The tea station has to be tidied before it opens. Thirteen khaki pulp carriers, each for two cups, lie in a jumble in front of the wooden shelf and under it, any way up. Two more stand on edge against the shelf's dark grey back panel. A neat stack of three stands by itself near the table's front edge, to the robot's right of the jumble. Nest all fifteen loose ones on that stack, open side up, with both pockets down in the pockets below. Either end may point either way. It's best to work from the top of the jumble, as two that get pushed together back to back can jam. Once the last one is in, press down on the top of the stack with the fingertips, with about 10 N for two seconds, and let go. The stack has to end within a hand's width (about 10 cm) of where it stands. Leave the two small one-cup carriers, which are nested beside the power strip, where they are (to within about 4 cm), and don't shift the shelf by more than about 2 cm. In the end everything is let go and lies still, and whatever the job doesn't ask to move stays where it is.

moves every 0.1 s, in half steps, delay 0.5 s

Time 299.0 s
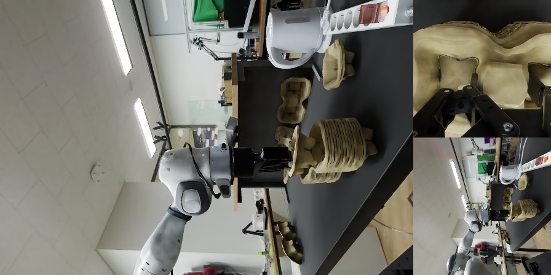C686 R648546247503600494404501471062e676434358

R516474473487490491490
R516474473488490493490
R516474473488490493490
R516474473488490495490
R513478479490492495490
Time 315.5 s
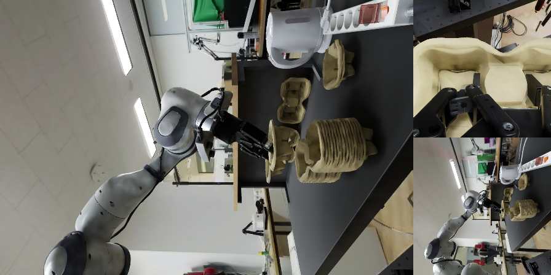C686 R650531247482583552595502530057e646412313

hold
hold
hold
hold
R500514500
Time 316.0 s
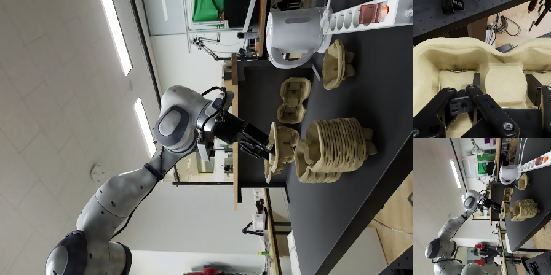C686 R651532247485583554596499528057e648413312

R498530496
R496552496
R493570492
R493584490
R493590492
R493582492
R492570493
R494554494
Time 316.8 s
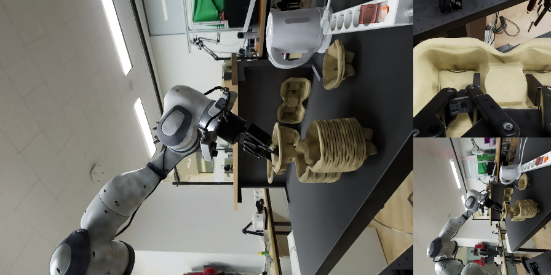C686 R651537247485582555596499528057e651416311

R499544492
R501532492
R501526492e487502481
R503518492e485498483
R502514494
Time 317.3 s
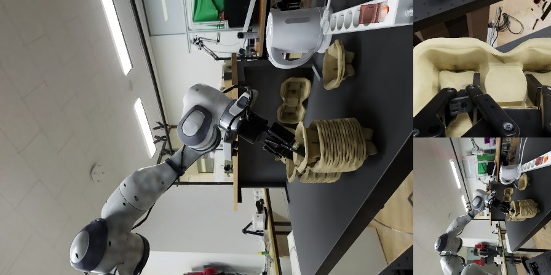C686 R650549247483582555596500528057e657421307

R502512494498502498525
R502514496498502498525
R502514496498502498525
R502512496498502498521
R503494492496502498508
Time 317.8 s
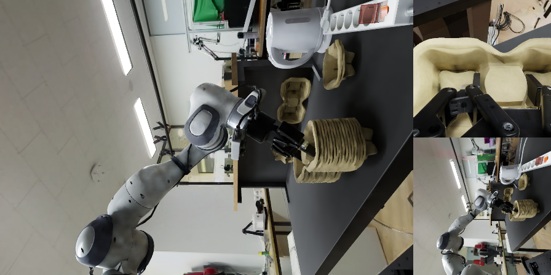C686 R650552247484582555596500529057e658423306

R503478486
R505442480
R507408478496500498500
R521396487490484495500
R534398500482470493500
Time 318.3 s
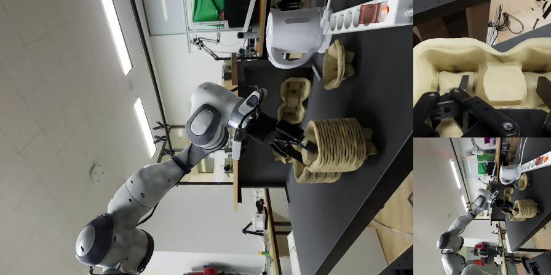C686 R650552247484582555596499529082e658423305

R559412518471442488500
R578428533463422484500
R590446542459402481500
R595458550461394481500
R593470548467388484500
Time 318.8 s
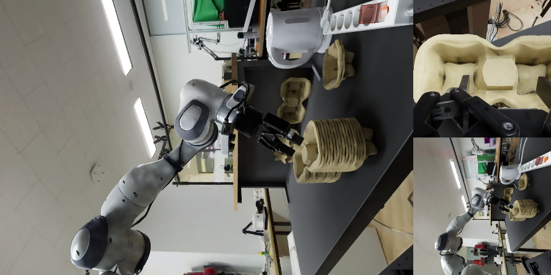C686 R653541241483584551594498534082e654419309

R590476542469386488500
R586486532472386494500
R588492528474384498500
R589498524476384506500
R589504520475386512500
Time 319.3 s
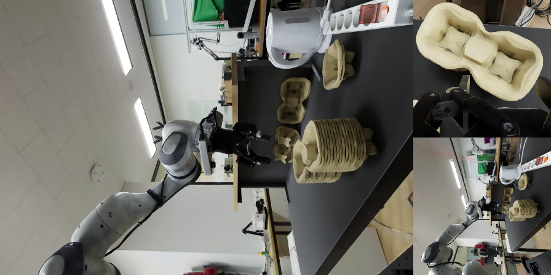C686 R671529243464593510553511584082e640407323

R589512518475388520500
R587518518476390525500
R583528513474392532500
R582538507473394538500
R578552503469398546500
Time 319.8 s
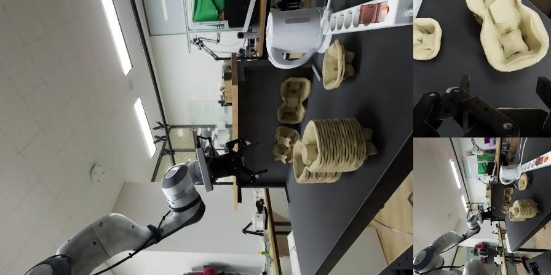C686 R684528244464589471491528596082e632403328

R578564503467402550500e591536518
R576576501464408554500e611550521
R574586501462414556500
R573592487460420556500
R578594475458424553500
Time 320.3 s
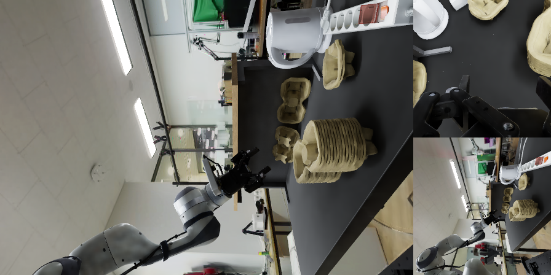C686 R697530243475571434429532562082e639405331

R585594453463428544500
R592592438470432534500
R595582420483438519500
R592574406493444510500
R580564403502454504500e545572421
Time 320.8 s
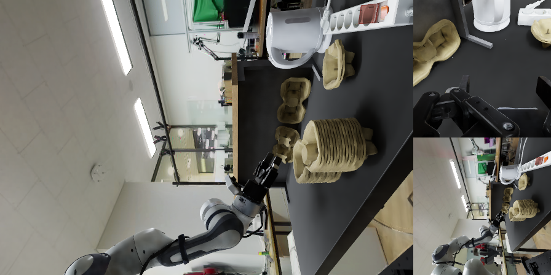C686 R707542239495544410401506508082e659416336

R570558408508460501500e528558410
R552552437512472499500
R538544464514480499500
R524538496514486499500
R517534517516490499500
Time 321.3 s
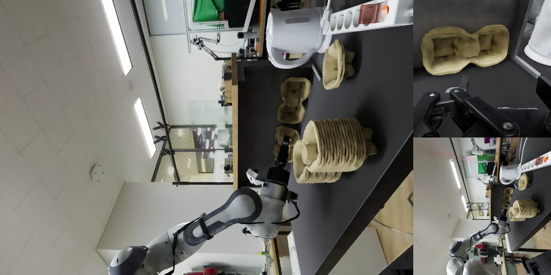C686 R725553220528526408406487468082e678435334

R508532527516494499500
R502530526516496499500
R498528524516496499500
R496528524516496499500
R497520518512498499500
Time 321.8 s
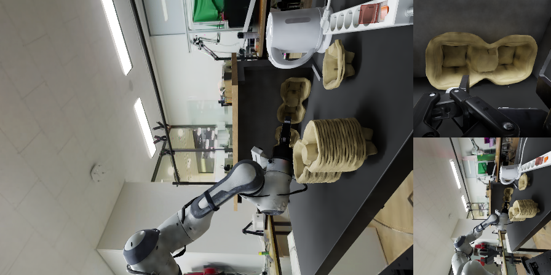C686 R731555210537525410410486459082e681441325

R495512512508500499500
R496504506
R496498504
R498494502
R498492502
